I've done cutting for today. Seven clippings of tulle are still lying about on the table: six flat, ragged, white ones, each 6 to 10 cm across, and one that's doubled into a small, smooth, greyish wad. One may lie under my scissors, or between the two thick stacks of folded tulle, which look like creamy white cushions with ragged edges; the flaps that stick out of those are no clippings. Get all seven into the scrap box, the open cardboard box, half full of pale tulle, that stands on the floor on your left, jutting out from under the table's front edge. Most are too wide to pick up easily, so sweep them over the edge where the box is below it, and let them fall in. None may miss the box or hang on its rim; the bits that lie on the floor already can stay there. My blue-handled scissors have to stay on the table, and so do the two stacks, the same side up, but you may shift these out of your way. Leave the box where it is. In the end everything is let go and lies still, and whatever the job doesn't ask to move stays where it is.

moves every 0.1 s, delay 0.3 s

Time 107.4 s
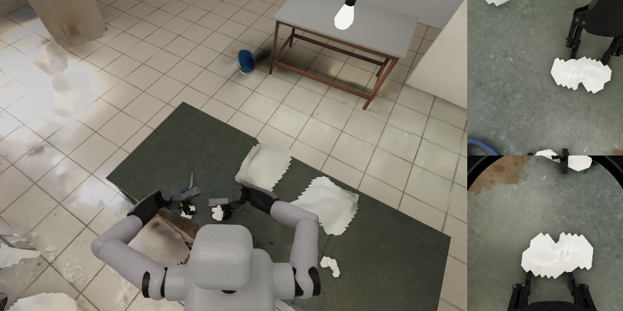C558 R485847369459591497491500600048e573757329 L443847375544588516533500406040e386745302

R491500499 L485500494
R492500499 L486500495
R492500499500501501500 L485501494500502500500
R497498500 L484501493
R502495500 L484501494500502501500
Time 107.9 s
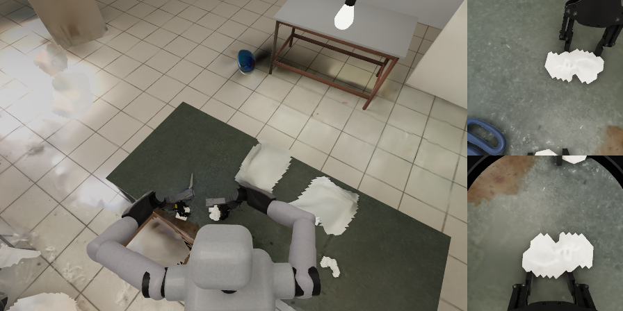C558 R481847369459591496491500600048e571758329 L436847373544589514530500405040e384743300

R504492501 L485501494
R504491502 L485501494499502501500
R503490503 L484501494499503501500
R504491502 L485500495
R504490502 L485500495500502500500
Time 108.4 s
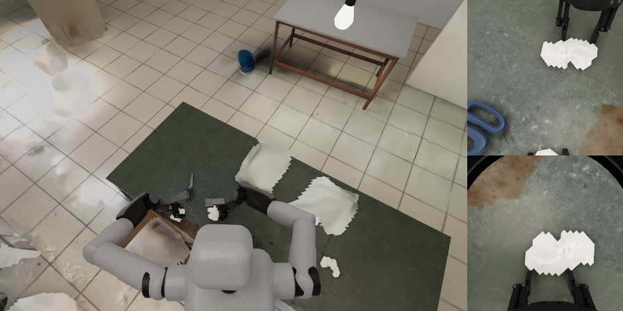C558 R480846368458591496491500600048e571758329 L429847370544589513527500404040e382741297

R504491502 L485500494
R506490500 L484501495499502501500
R509490497500502501500 L484501495
R511489495500503502500 L485500496500502501500
R511490494500503502500 L485500496500503501500
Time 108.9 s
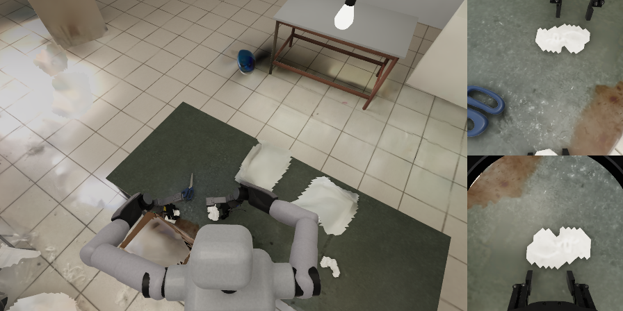C558 R482843368458591496491500600048e574756329 L422847368544589510523500403040e381740296

R511492493 L485500496
R511492493500502501500 L485500496500502500500
R511491494501503501500 L484500495500503500500
R511491493501503501500 L484500495
R507493495 L489500497500501501500
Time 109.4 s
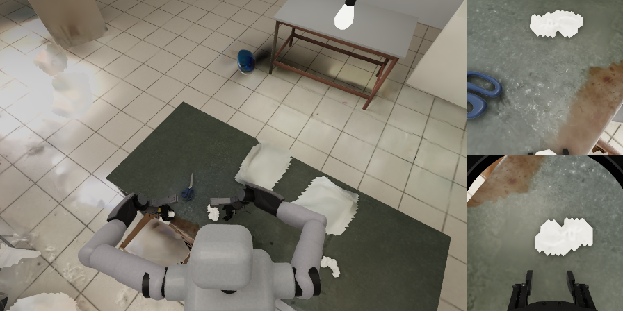C558 R487838365456590498495500600048e582755327 L415847366543590509519500402040e380739295

R507494495500502501500 L491501497
R509492495500502502500 L490500497
R511492493500502502500 L487500497
R511491494500503501500 L487500497
R511491493500503501500 L488501496
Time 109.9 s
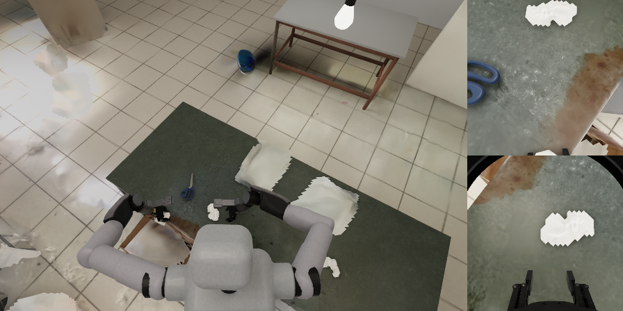C558 R491835362454589500498499600048e589754323 L410847365543590508516501401040e380738295

R511491494500502501500 L488501496499500501500
R511492493500502501500 L488501496
R511491493500503502500 L488500497
R508494495 L491500498
R504497499 L494494498
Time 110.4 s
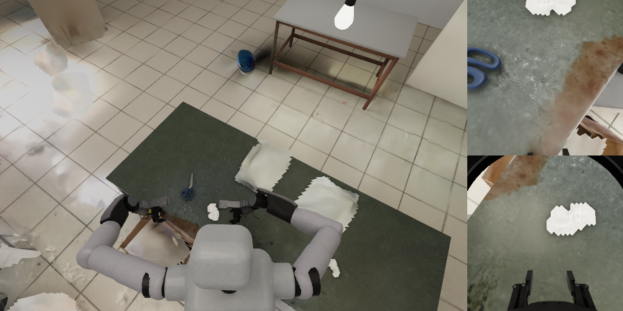C558 R497831359453588502502499600048e595753319 L404847364542590507517500401040e380738294

L496489498
L495485499
L496485500
R517485489500504502500 L518477502500504500500
R535472477500508504500 L541468503500508500500
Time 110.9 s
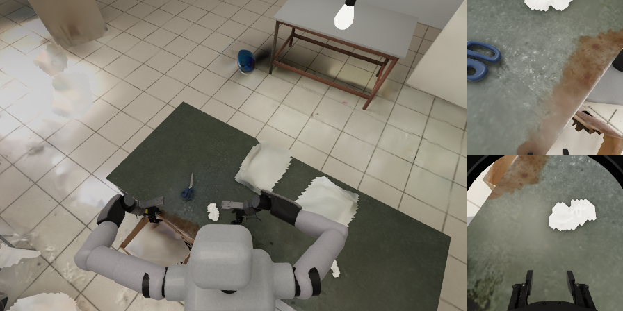C558 R499829358451587503504499600048e600752315 L400845363542591507516500401040e379737293

R528483483500506502500 L534476504501507499500
R511496494 L511491502501503499500
L498500499
hold
hold
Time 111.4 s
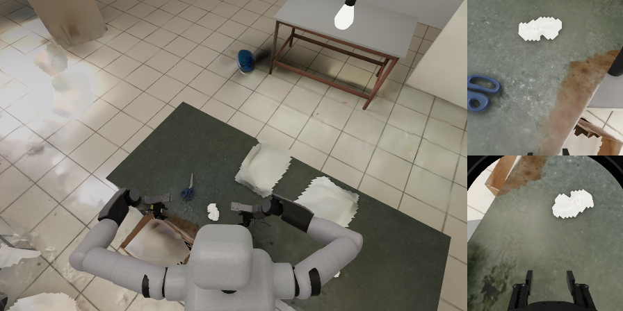C558 R508822352449586506511500599048e609748307 L410835364542591504509500400040e377733291

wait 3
Re500501499
R498499499500500502500e501503497
R496499498500500504500e501506493
R495498497499501505500e501509490
R495497496498502506500e501512486
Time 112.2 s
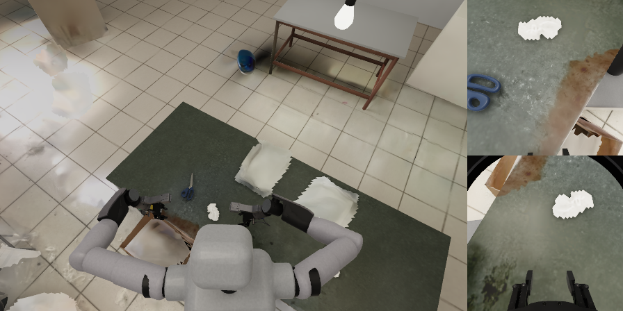C558 R507821352448585506512500599048e609749306 L410835364542591504509500400040e377733291

R495496496498502508500e502514482
R497497496498503509500e502514478
R502498497498504509500e503514474
R507499497498504508500e503514471
R512500497499505508500e503513467
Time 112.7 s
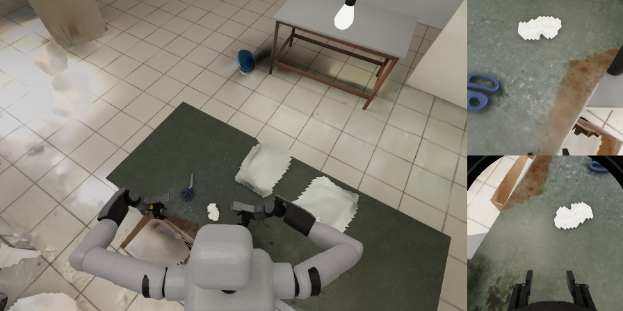C558 R505819351439579506514503599048e610754300 L410835364542591504509500400040e377733291

R517502497499506507500e503511464
R524505495499506506500e504508462
R530506494499507505500e504504460
R537510492499507503500e504501459
R542511489499506501500e504497459
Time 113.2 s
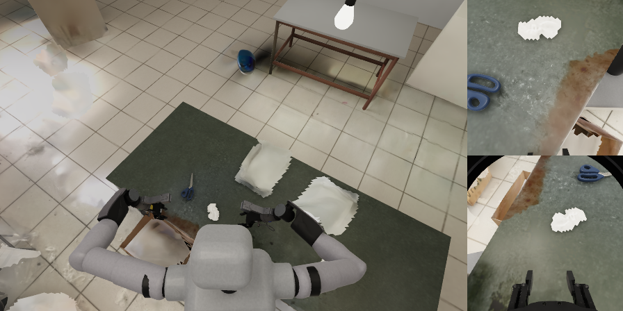C558 R510817351429569511520506598048e611759285 L410835364542591504509500400040e377733291

R546513486499505499500e504493460
R551514483499505497500e504489460
R554514480499504495500e504485461
R555514476499503493500e504482464
R556512474499502492500e504479466
